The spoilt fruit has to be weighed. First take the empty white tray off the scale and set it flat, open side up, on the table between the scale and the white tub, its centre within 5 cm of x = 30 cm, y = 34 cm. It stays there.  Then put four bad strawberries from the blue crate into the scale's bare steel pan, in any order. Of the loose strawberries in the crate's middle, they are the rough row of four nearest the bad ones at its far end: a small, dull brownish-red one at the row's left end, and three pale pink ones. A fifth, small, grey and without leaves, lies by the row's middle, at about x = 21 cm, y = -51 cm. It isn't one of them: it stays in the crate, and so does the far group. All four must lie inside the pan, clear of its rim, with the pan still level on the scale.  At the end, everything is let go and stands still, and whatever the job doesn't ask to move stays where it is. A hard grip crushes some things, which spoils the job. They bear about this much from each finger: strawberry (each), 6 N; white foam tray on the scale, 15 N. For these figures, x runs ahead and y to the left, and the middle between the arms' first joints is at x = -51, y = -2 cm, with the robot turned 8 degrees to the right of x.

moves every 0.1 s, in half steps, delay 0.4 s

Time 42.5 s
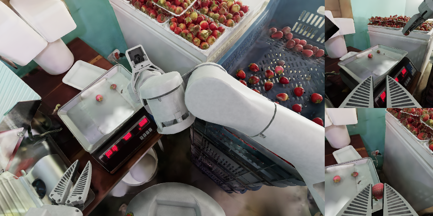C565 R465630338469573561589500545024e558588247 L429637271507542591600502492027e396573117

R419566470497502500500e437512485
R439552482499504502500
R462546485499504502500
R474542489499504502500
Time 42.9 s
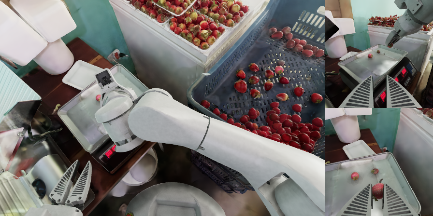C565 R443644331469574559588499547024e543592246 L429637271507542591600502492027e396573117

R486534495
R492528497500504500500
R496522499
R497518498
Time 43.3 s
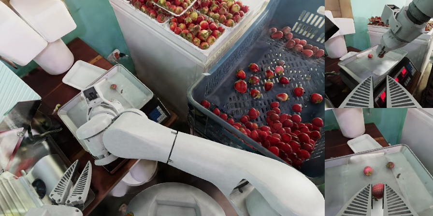C565 R433654328470575559589500545024e533595243 L429637271507542591600502492027e396573117

R500510500
R497506500
hold
hold
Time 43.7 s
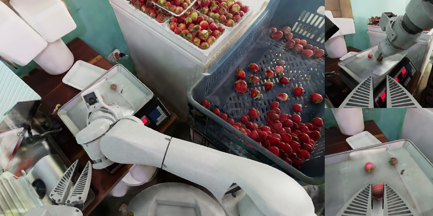C565 R432659327472575560590500543024e531596241 L429637271507542591600502492027e396573117

hold
R499502502502500501519
R500502500502500501519
R498500499500500500510
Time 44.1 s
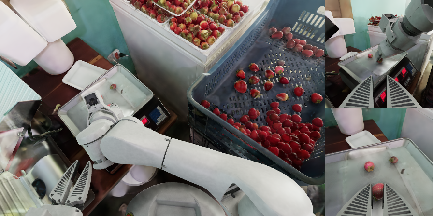C565 R432660327472575560590500543024e531596241 L429637271507542591600502492027e396573117

R498500499
hold
hold
hold
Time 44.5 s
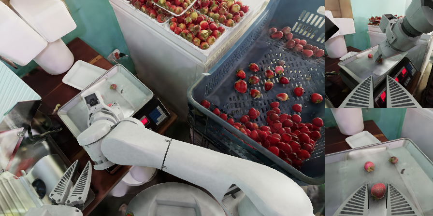C565 R432660327471574560590500543041e531597241 L429637271507542591600502492027e396573117

R506474502498490499500
R509448504496482495500
R535420520496478492500
R558408529494478488500
R590408539496488488500
R606410540499496492500
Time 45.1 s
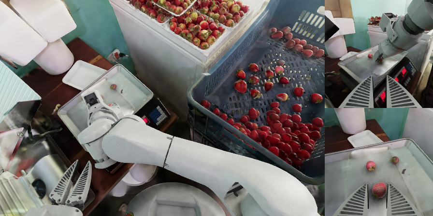C565 R432659326470575559589500545041e532596241 L429637271507542591600502492027e396573117

R617420536502502494500
R622426535502506494500
R626434533502512497500
R629436532504516498500e591456503
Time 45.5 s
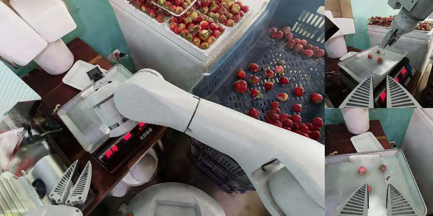C565 R444641331468580550582497557041e541582251 L429637271507542591600502492027e396573117

R633446527503518500500e596456496
R636438537504522501500
R636448532504524501500
R635454527504526501500e596442475
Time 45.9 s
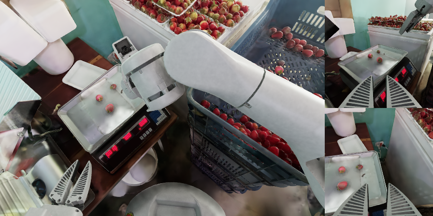C565 R468627336472581552585495553041e556575253 L429637271507542591600502492027e396573117

R641458526506530499500e595436466
R640450530509532501500
R641460528508534503500
R643474522506534502500
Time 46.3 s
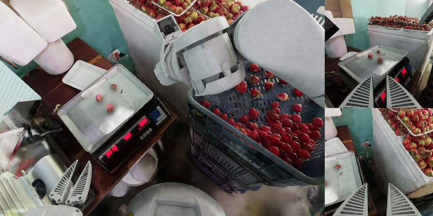C565 R490619340479581555591495542041e572569251 L429637271507542591600502492027e396573117

R644480521506536502500
R640486520506538502500e551452455
R640494520506540502500e540454460
R634490525509540501500
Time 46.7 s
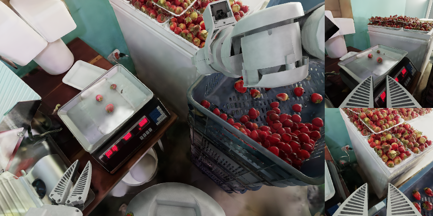C565 R522613345493579561598494519041e590558243 L429637271507542591600502492027e396573117

R629508522507540500500
R629528518504540501500
R623542520504540501500
R618560520503540500500e495504507
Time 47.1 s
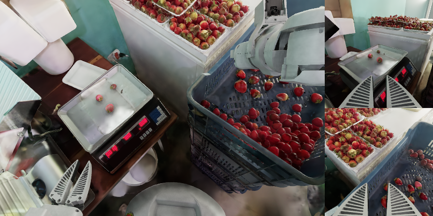C565 R551615347510578562600494492041e600551234 L429637271507542591600502492027e396573117

R597576519503536500500
R576578524504530498500
R550584516502518497500
R528576512501510498500
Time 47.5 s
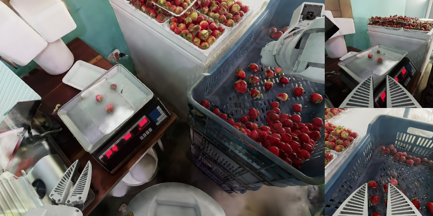C565 R577624350527576559593494464041e602550231 L429637271507542591600502492027e396573117

R515560510501506498500e483510517
R510546510e484502516
R500510514
R497500508
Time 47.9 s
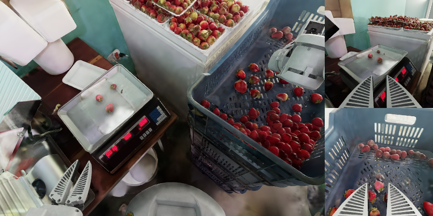C565 R591639354538575554585494448041e599555234 L429637271507542591600502492027e396573117

hold
hold
hold
hold
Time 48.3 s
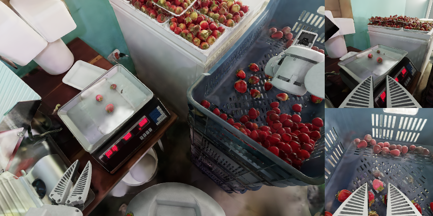C565 R593647355540574554584494446041e597557237 L429637271507542591600502492027e396573117

R511516515
R523532531
R520538524
R511538512
R504532505
R500528500e489500509
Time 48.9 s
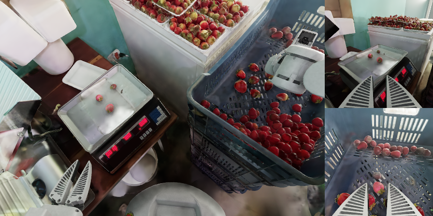C565 R594647357540574554584494446041e596557237 L429637271507542591600502492027e396573117

R498520499e491494509
R496502509
R498498506
hold
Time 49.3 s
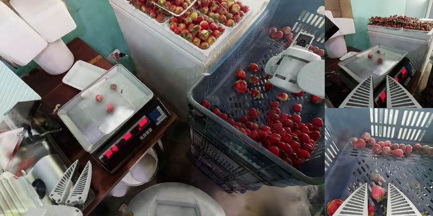C565 R597655361540574554584494446041e592561240 L429637271507542591600502492027e396573117

hold
hold
R500500500502500501481
R500500500502500501481
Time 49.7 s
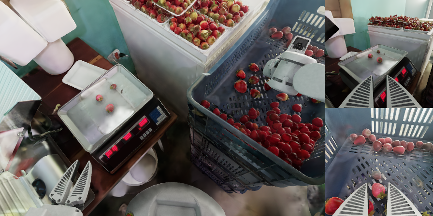C565 R597657361540574554584494446041e592561241 L429637271507542591600502492027e396573117

R500500500500500500492
hold
hold
hold
R500482500
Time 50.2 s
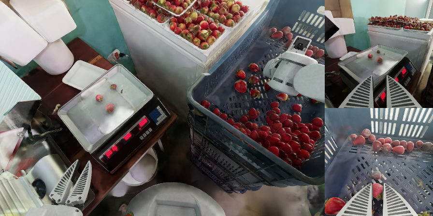C565 R597657361540574554584494446022e592561240 L429637271507542591600502492027e396573117

R500462500
R500444500
R499434502
R498456503
R498480503
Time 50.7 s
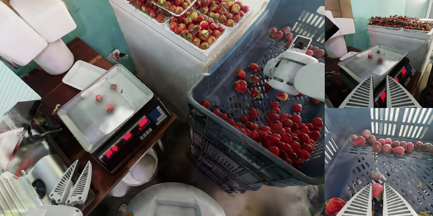C565 R597655361540574554584494446022e592560240 L429637271507542591600502492027e396573117

R497496500
R496498499
hold
hold
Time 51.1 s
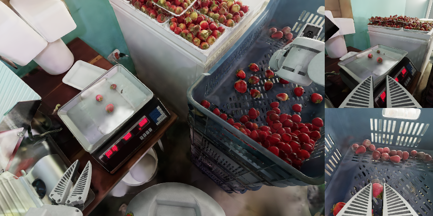C565 R597646361540574554584494446022e594555239 L429637271507542591600502492027e396573117

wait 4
R491468496499496502500
R484438491500494500500
R462408491508486496500
R439396489512480494500
R419400487517476493500
R406408488522474493500
R389428483520472497500
